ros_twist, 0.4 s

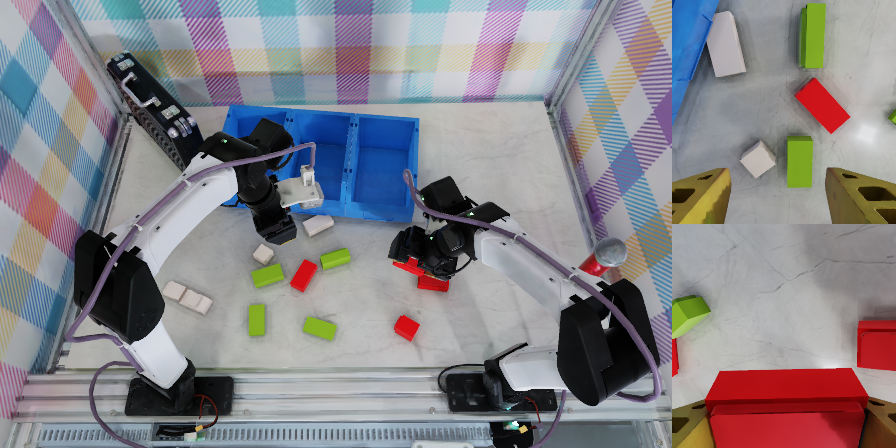R 233 -146 95, 15 37 -92, -25 -89 -39, 63. L 290 104 164, 7 -22 -97, -95 -32 1, 49. Camera -165 -12 950, 50 1 -87, -1 -100 -2

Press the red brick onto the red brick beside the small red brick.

right_twist: {linear: {x: -0.004, y: -0.055, z: -0.040}, angular: {x: -0.44, y: 0.13, z: 0.22}}
right_gripper: {position: 0.022}
left_twist: {linear: {x: 0.008, y: 0.004, z: -0.007}, angular: {x: 0.23, y: 0.04, z: -0.05}}
left_gripper: {position: 0.049}
